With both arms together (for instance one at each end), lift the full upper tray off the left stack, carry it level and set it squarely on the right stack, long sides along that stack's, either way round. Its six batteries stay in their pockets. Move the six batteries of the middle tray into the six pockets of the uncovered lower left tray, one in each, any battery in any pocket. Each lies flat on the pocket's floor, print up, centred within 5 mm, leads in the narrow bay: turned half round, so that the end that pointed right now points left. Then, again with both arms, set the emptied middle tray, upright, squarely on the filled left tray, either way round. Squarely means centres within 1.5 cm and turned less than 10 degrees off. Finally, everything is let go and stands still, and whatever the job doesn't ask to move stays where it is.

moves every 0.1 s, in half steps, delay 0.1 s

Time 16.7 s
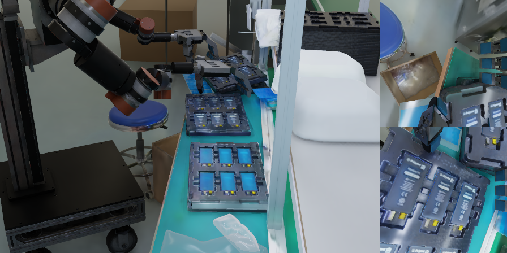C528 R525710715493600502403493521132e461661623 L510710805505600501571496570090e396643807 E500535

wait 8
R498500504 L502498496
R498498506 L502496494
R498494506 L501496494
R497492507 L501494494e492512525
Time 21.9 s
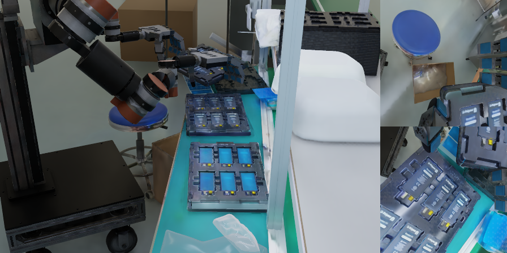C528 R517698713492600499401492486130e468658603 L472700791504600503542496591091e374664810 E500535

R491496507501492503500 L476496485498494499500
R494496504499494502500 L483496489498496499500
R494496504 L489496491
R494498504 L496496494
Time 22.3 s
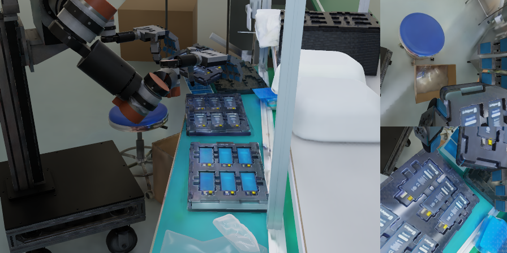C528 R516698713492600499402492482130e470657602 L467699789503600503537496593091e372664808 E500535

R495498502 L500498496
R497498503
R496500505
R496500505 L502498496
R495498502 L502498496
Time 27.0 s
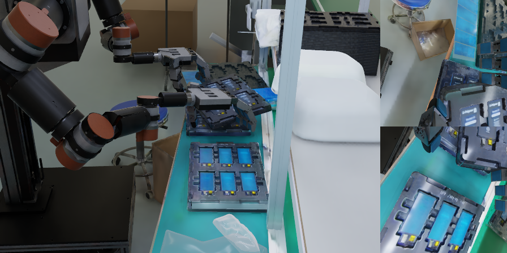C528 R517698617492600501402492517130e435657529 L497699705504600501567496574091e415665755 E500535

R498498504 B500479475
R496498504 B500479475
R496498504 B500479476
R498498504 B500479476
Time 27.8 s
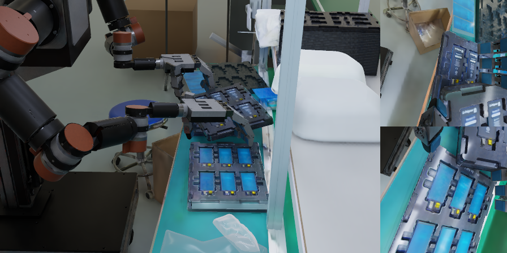C528 R513698595492600502403492525130e423657514 L500699684504600501573496568091e422665742 E500535

R496498504 B500479476
R496498504 B500479476
R498498504 B500479476
R498498504 B499479475
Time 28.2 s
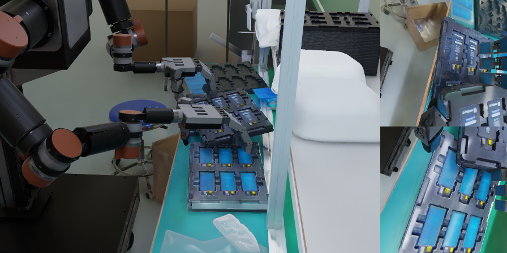C528 R510698585492600502405492529130e417657507 L501699674504600501576496565091e425665735 E500535

R496498504 B499479475
R496498504 B499479475
R498498504 B499479476
R499498506 B498479476
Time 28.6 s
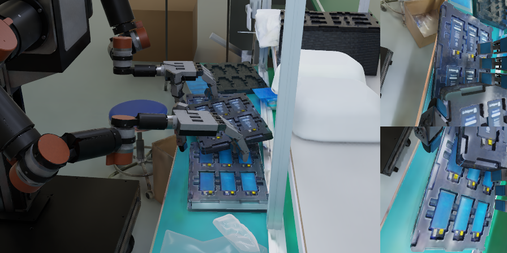C528 R507698574492600503406492533130e411657500 L501699664504600501578496562091e429665727 E500535

R499500506 B498479476
R499500504 B497479476
R497498505 B497479475
R497498505 B497479475
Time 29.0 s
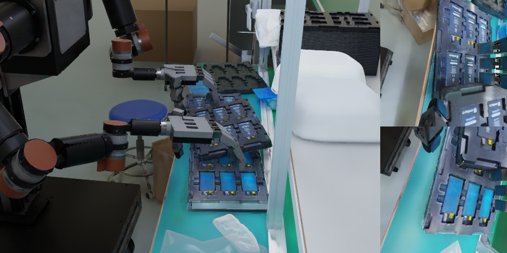C528 R504698564493600503407492537130e405657494 L502699654504600501581496559091e431665720 E500535

R499498504 B498479475
R499498504 B498479476
R499498504 B498479476
R497498505 B497479476
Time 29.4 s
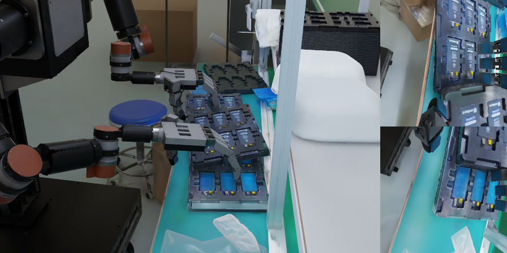C528 R499698553493600503409492540130e398657488 L501699643504600500583496555091e434665713 E500535

R497498507 B497479476
R499500506 B497479476
R499500504 B497479475
R499498504 B498479476
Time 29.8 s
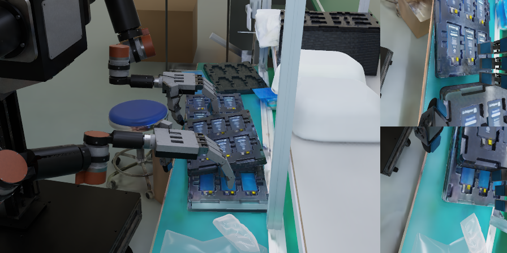C528 R495698544493600503411492544130e391657482 L500699633504600500585496552091e436665705 E500535

R499498504 B498479476
R497498505 B498479476
R497498505 B498479475
R499498504 B498484481
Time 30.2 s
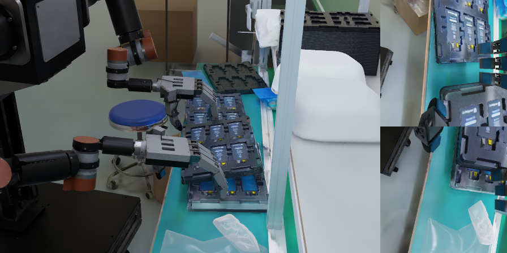C528 R490698534493600504412492548130e384657477 L499699623504600500587496548091e437665698 E500535

R499498504 B498489487
R499498504 B499494492
R500498506
R500498506
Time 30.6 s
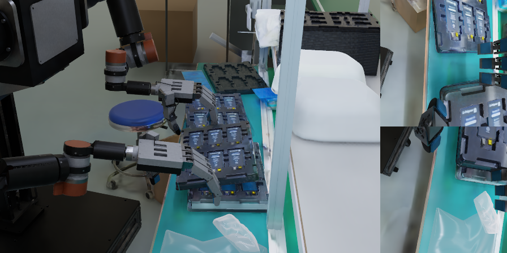C528 R486698527493600504414492550130e378657473 L498699617504600500589496546091e439665693 E500535

R497498505
R497500505
R499500504
R499498504
R497498505
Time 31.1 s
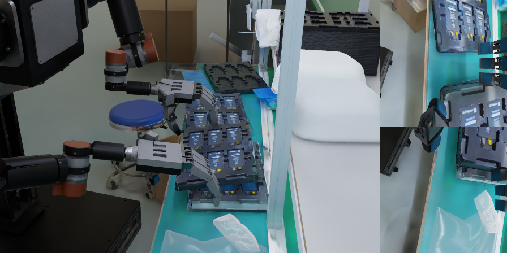C528 R486698527493600504414492550130e378657473 L498699616504600500589496546091e439665693 E500535

R497498505
R499498504
R500498506
R503500503 L503498495499498503500
R507500502503498503500 L506498494
R514500498502496508500 L511498490500500506500
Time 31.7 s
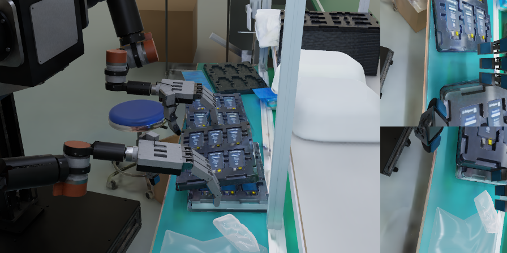C528 R487698527492600504414491550130e379657473 L498699616503600500589497546091e439664692 E500535

R520502496502498508500 L517500488501500508500
R527502493503498510500 L524498484501500510500
R530502490504498513500 L528500483502500512500
R529500491504498511500 L524498484499498511500
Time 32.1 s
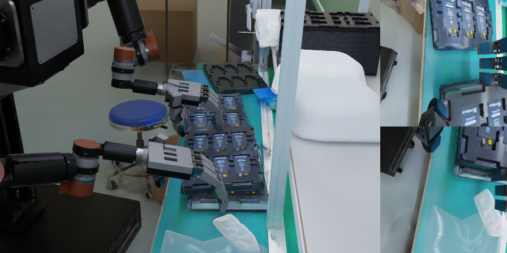C528 R491699525485599506414484549130e383654473 L502700614496600502588502547091e442662689 E500535

R525500494503498510500 L521498487499498511500
R518500498502498506500 L515498489501500508500e524480490
R511498501501500504500 L510496492e523482493
R505510503 L506506494
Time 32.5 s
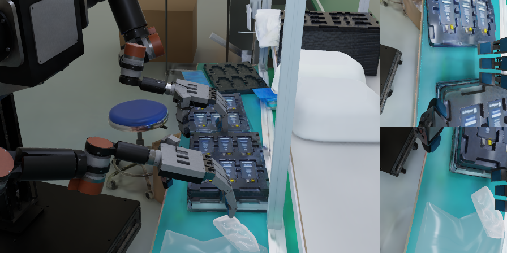C528 R496700523479597507415478548129e388650474 L506700612489599503588508548091e445658686 E500535

R501522504 L503520495
R497518505 L499518496
R497510505 L497510499
R499506504 L499506498
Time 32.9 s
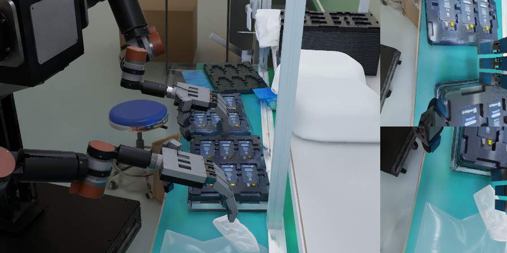C528 R496703522478597507415478548130e389651476 L507704612489599503588508548091e445658686 E500536

R499506504 L499504496
R499504504
R497502505
R497500505
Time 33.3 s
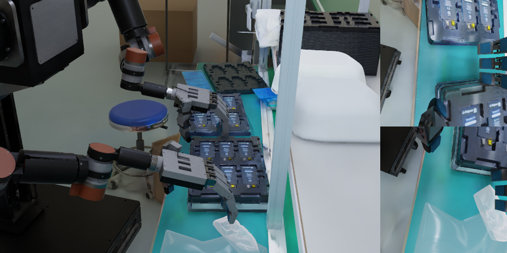C528 R496704522478597507415478548130e388651476 L507705612489599503588508548091e445658686 E500536

R499498504
R499498504
R499500504
R499500504
R499498504
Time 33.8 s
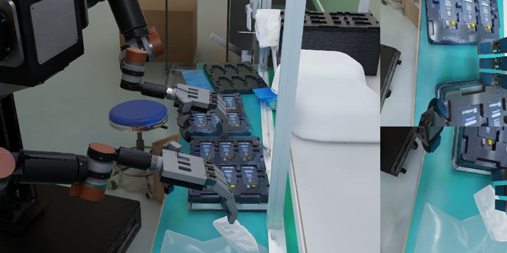C528 R496704522478597507415478548130e388651476 L507705612489599503588508548091e445658686 E500536

R499498496 L501498502498500501508
R499496490 L501496508498500501508
R499496485 L500496513500500500515
R500498481 L501498515500500500513
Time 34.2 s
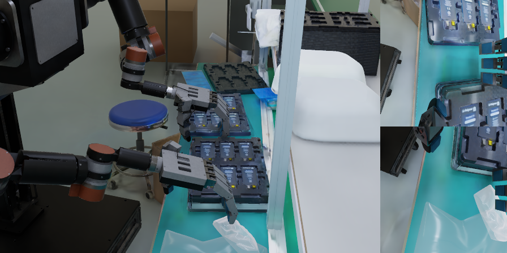C528 R496704522478597508415477547131e388651475 L507704613489599502588509547099e446659687 E500536

R498484492502498499500 L501486508500502500507
R495468504501496497500 L500474500500504500500
R484450528504488494500 L501466489501516502500
R472438549508480491500 L499464484503528501500e547486535
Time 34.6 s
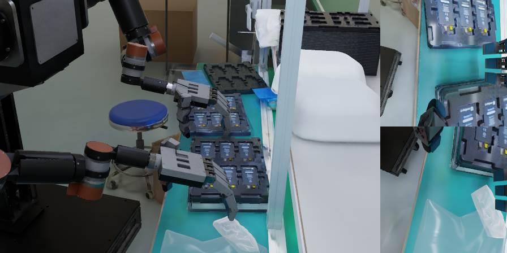C528 R495699521479598508413478545131e387650472 L506701614489599504589509544107e448659690 E500536

R450434573512470486500 L495466472502544499507e560480550
R500500500500500500508 L500500500500500500508 B500500500
R500500500500500500500 L500500500500500500500
R484476535504488494500 L479498475499520504500
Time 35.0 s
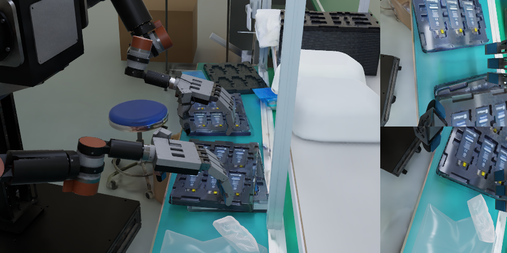C528 R492693526482598509409480537132e385649469 L506698613489599507594509534114e453657695 E500536

R490490516 L501494496500506500500
R500500500
hold
hold
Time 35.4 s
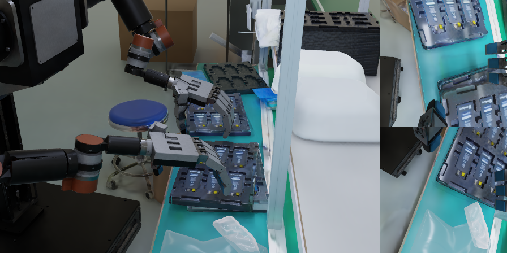C528 R490691529484598510407481533133e383651469 L505697611488599508595509528114e454658696 E500536

hold
R475516483496520495500 L499500503494500489500
R453530465491540490500 L499502504489500480500
R440538463491544490500 L496508508489500480495
R438536465493544490500 L496506508489500478495
R465538484496526495500 L497520503494500487500
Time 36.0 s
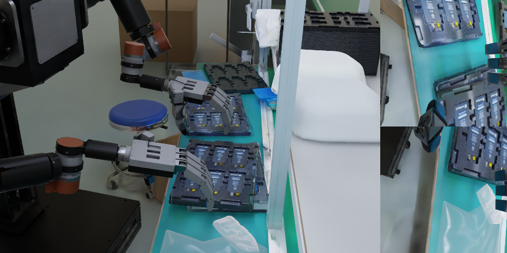C528 R481697522493600506420491559133e375658471 L505697612502600499596499529111e451661699 E500536

R493538504 L497534499
R503534503 L501536497
R503534501 L503534497
R507522502 L505522496503500501487
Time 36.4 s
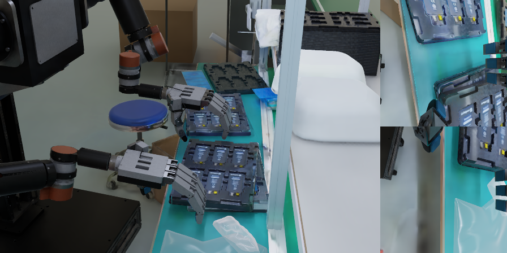C528 R479704521495600506424492565133e371662475 L505704611505600497596496528108e448662699 E500536

R509510501 L507510496503500501487
R508504504 L506504494
R506502506 L504502492
R505500509 L501500489500500500496
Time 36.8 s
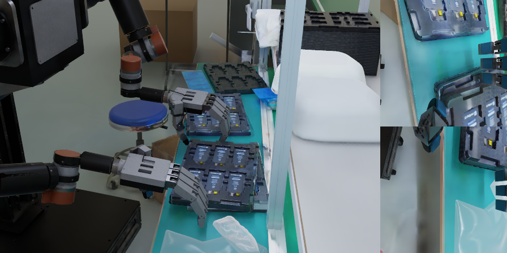C528 R480707521495600506424492565133e372662476 L507706610505600499596496528094e447662697 E500536

R504500511 L499498490
R502500506 L498498494
hold
hold
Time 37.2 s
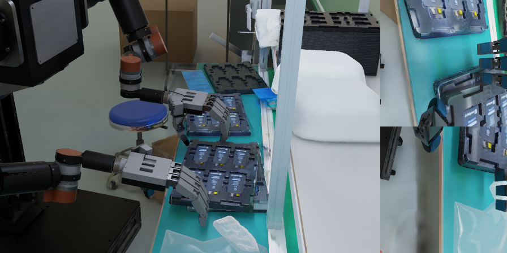C528 R481707522495600505424493565133e373662478 L507706609505600499596496528091e447662695 E500536

hold
R499498504 L499498496
R501496508 L499496492
R501494508 L499494492
R501492508 L498494494
R500490506 L498490494
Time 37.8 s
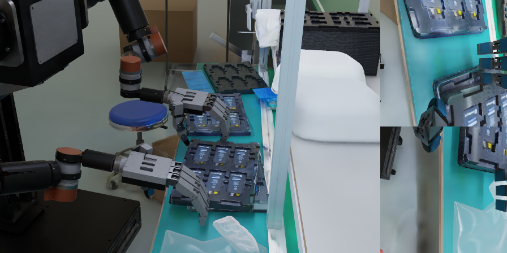C528 R481706522495600505425493565133e373662478 L507706608505600500596495529091e447661694 E500536

R500486506 L498488494
R500482506 L498484494
R500480506 L497480497
R506486506503496501500 L497486499
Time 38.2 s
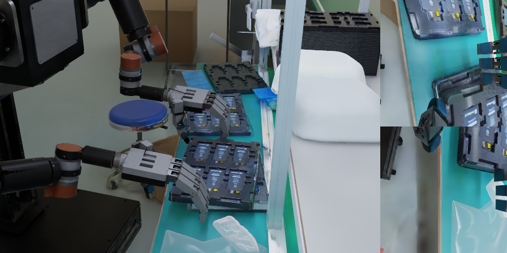C528 R481703522495600504425493565133e373662478 L507703608505600500596495529091e447661694 E500536

R511494507503494501500 L497496499497498499500
R521498506502492499500 L498498501497492499500
R529498505502490499500 L496498501498490501500
R537496505502486499500 L495498504496488501500
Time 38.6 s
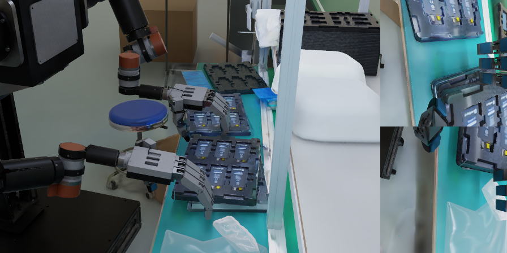C528 R484702523494600505422492562132e376660476 L507702609506600500594495533091e447661693 E500536

R544496507502484499500 L496498506496486501500
R542498505500486500500 L497498503498488501500
R535498505500488500500 L496496501498490501500
R525496505502490499500 L497496499498494501500
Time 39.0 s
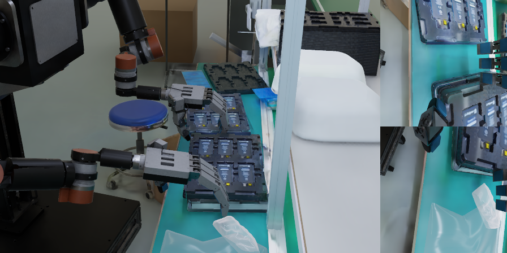C528 R493702523494600504416492554132e381656475 L507702611505600500591495542091e444661690 E500536

R516498505502494499500 L497498499498496501500
R506500506
R500498506 L499500496
R498498507 L499498496
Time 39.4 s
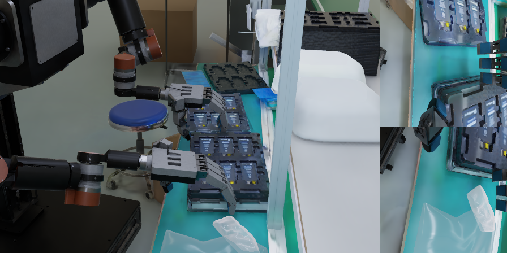C528 R496702523494600504414492551132e384654475 L506701612505600501589495545091e443661688 E500536

R500500506 L498498494
R499500504 L498498494
R497500505 L499498496
R498500507 L499498496
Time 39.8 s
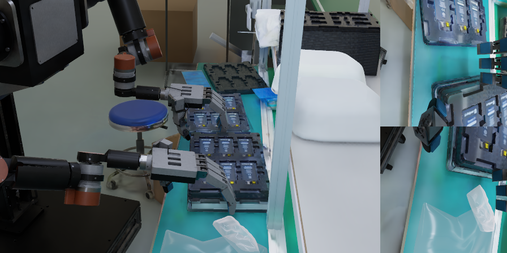C528 R496702523494600504414493551132e384654476 L506701612505600501589495545091e443661688 E500536

R500500506 L499500496
R500498506 L499500496
R502510506 L501510496
R506520504 L503520495
R504518505 L501516496
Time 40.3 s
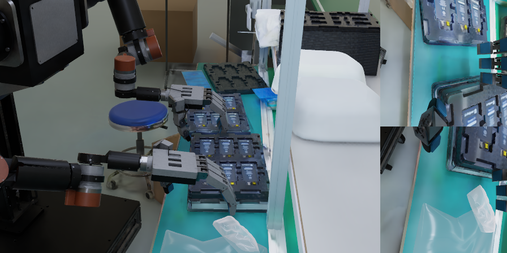C528 R496703523494600505414492551132e384654476 L507703612505600500589495545091e442661688 E500536

R500510506 L499508496
R498506507 L499506496
R497508505 L499506496
R499504504 L498502494
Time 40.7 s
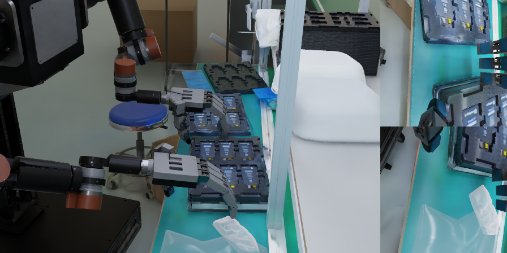C528 R497705523494600504414493551132e385655477 L507705612505600501589495545091e442661687 E500536

R499502504 L498500494
R500500506 L499498496
R498500507 L499498496
R498500507 L499500496
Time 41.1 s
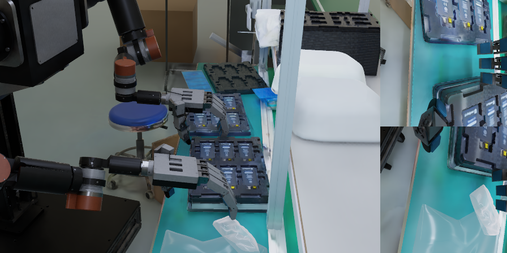C528 R497706523494600504414493551132e385655477 L507706612505600500589495545091e442661687 E500536

R500500506 L499500496
R499500504 L498498494
R497498505 L498498494
R497498505 L499498496
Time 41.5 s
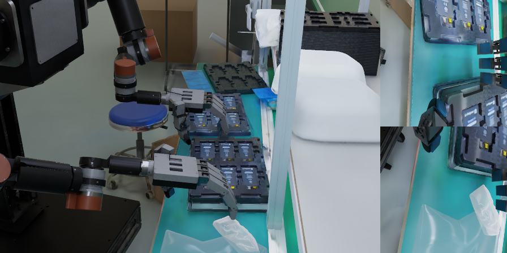C528 R497706523494600504414493551132e385655477 L507706612505600501589495545091e442661687 E500536

R500500506 L499498496
R500500506 L499500496
R498500507 L499500496
R498500507 L499498496
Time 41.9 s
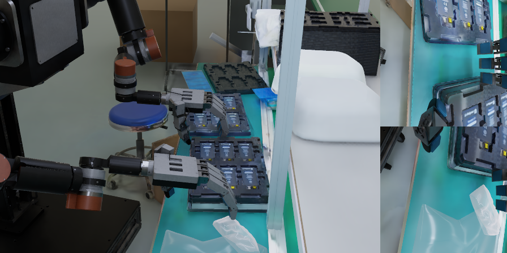C528 R497706523494600504414493551132e385655477 L507706612505600500589495545091e442661687 E500536

R499500504 L499498496
R499500504 L498498494
R498500507 L498498494
R499502504 L499502498
R501506502 L500506500
R501504496 L499504504498500501509
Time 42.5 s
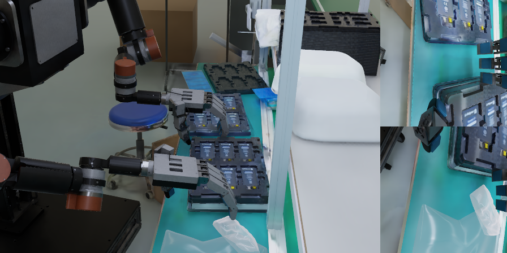C528 R497706523494600505414492551132e385654477 L507706612505600500589495545091e442661687 E500536

R498502488 L499500511498500501509
R497500484 L498500513500500500515
R498500482 L499500515500500500512
R501482489 L499482509500500500506
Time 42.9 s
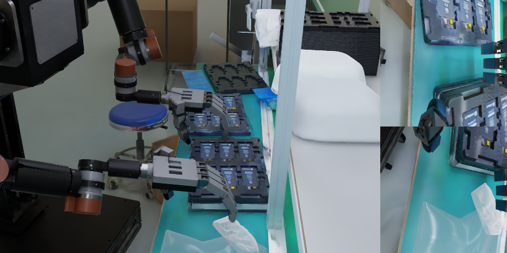C528 R496706521494600506414492550133e384654475 L507706614505600499589496545104e442662690 E500536

R501464496 L499466504
R500456500 L500458500
R501456502 L499458498
R493468511502494499500 L501470496500506500500
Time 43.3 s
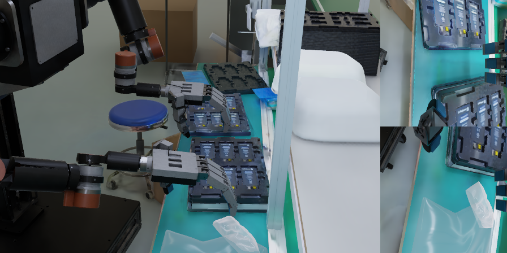C528 R496699520494600505414492550133e383653473 L506699615505600500589496545107e445662692 E500536

R485480520503490501500 L501482496501510502500
R461484542503482503500 L498486494503524503505
R439482564508472504500 L495484491506538504505
R413484575509462508500 L488488502509552503508e583470593
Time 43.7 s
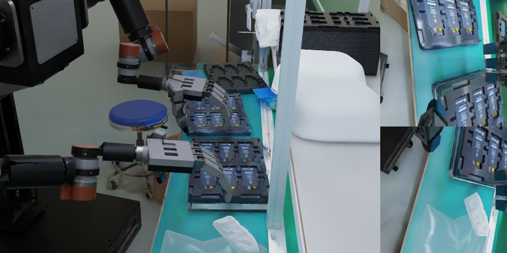C528 R490694527492599507409490540133e381652469 L505695613503600501595497531109e451660699 E500536

R393486584509456510500 L482490508512564504506e597446611
R378488578509454510500 L474490530513568502508
R369488568509454510500 L466490543513566502507
R367490564508456512500 L457496556515566499509
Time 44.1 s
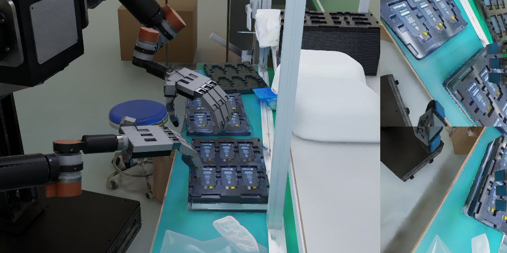C528 R466691545482598509402481506133e375651463 L499693616501600509599500483118e468649722 E500536

R367494564506458513500 L451494562514566498506
R369498568506458511505 L445500564516566497508e541386579
R368502573506460511505 L442502561513568496506e529392558
R369506576504462511500 L443508563513566494508
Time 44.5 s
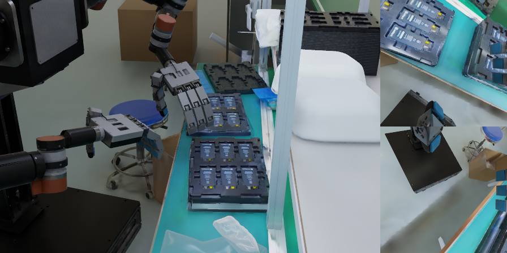C528 R437690560471595507407473474135e370651459 L486693628509598516577504436127e479627741 E500536

R369508576501460510500 L441512565512566492507
R387512579501464510500 L441516551511560490508
R406516579501468510500 L440520536510554491505
R440518574500474506500 L443522512506540494505
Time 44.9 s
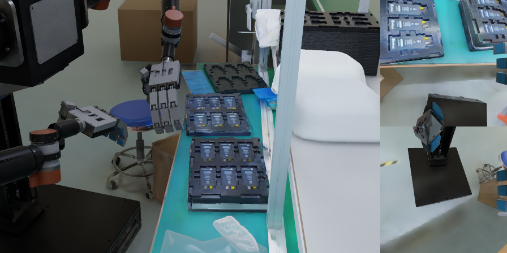C528 R411692577462593499421467449136e374652463 L472696639523596517539507408136e482613744 E500536

R472518570499482504500 L451522493505526496500
R499514555499492503500 L460516480502514499500
R515512539e510520545 L472512473
R512506517e496518527 L484506484
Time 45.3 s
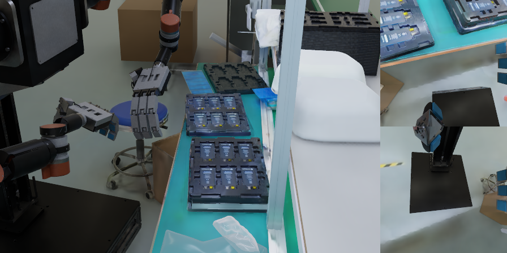C528 R406696590460591494428464441136e382654473 L463700637528595515523509403139e484613738 E500536

R506500504 L494502496
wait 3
B504503504
B509505508
B513507511
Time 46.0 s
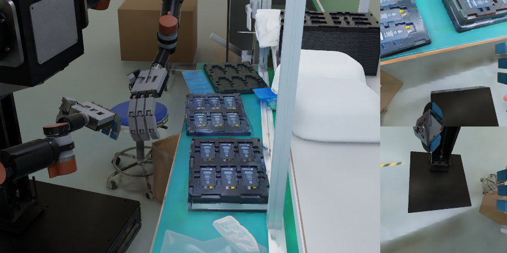C528 R408696591460591494428464441136e382656476 L462700636528595515523509403139e484614737 E500536

B516509513
B518511515
B518511515
B518512516
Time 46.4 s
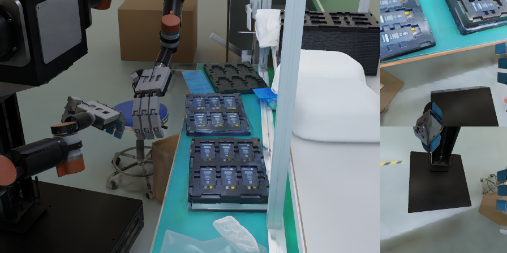C528 R412696593460591493429464440136e388656477 L465700639527595516525509404139e485614740 E500536

B518512516
B518512516
B518512517
B517511517
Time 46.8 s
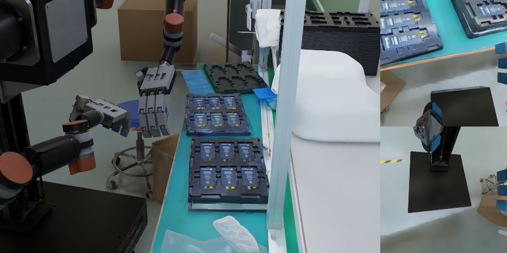C528 R417696595460591492430464438136e397656479 L469700643527595516528509404139e487614744 E500536

B517511516
B517511516
B518511516
B518511516
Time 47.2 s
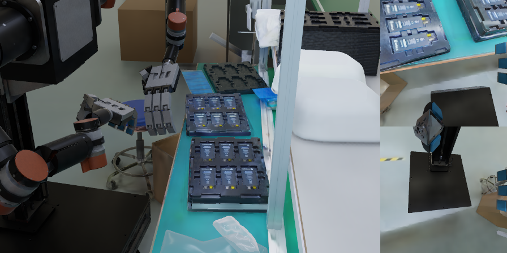C528 R422696598460591491432464436136e405656481 L473700647526595517530509405139e488614748 E500536

B518512516
B518512517
B518512517
B518512517
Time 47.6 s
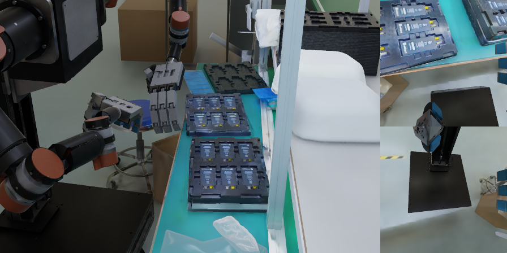C528 R428696600461591490434464434136e414656483 L477700651526595518533509406139e489614753 E500536

B518511516
B518511516
B518511516
B518511516
